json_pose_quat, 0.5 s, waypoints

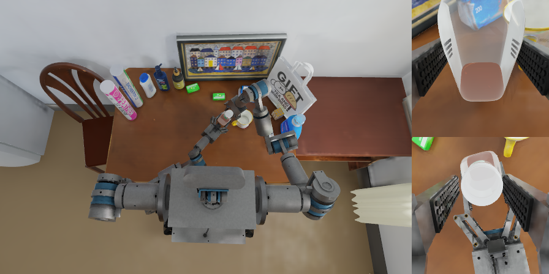R 473 -100 228, 19 12 -97, -77 -60 -23, 46. L 491 -85 114, 74 -49 -46, -63 -75 -22, 62. Camera -37 13 1406, 30 1 -95, 2 -100 -1
{"right": {"position": [0.473, -0.100, 0.228], "rotation": [0.097, -0.892, 0.436, -0.061], "gripper": 0.046}, "left": {"position": [0.491, -0.085, 0.114], "rotation": [0.089, 0.781, -0.345, 0.513], "gripper": 0.062}}

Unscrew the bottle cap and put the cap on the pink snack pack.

{"right": {"position": [0.473, -0.100, 0.227], "rotation": [0.098, -0.893, 0.435, -0.060], "gripper": 0.000}, "left": {"position": [0.490, -0.089, 0.117], "rotation": [0.086, 0.780, -0.347, 0.514], "gripper": 0.021}}
